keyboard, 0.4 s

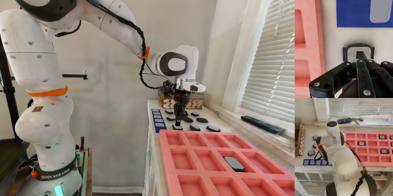R 165 254 514, 0 100 0, -5 0 100, 0. Camera 286, 2 26 97, 100 -7 0

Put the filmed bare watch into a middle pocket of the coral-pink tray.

> f2 s1 z44
